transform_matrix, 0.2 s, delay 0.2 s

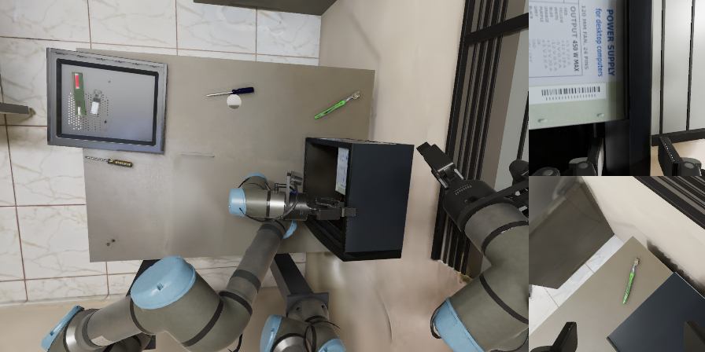R 630 -384 545, 42 -13 -90, -65 -73 -20, 87. L 476 -320 350, 1 -97 26, -1 26 97, 49. Camera 684 49 1058, -16 -18 -97, 4 -98 18
right matrix: 0.630 -0.652 0.421 0.630 -0.672 -0.730 -0.127 -0.384 0.390 -0.203 -0.898 0.545; gripper: 0.087
left matrix: 1.000 -0.013 0.008 0.476 0.011 0.256 -0.967 -0.320 0.011 0.967 0.256 0.350; gripper: 0.049

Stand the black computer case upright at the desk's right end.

right matrix: 0.630 -0.652 0.421 0.629 -0.671 -0.730 -0.127 -0.384 0.391 -0.203 -0.898 0.546; gripper: 0.088
left matrix: 1.000 -0.014 0.005 0.475 0.009 0.258 -0.966 -0.242 0.012 0.966 0.258 0.345
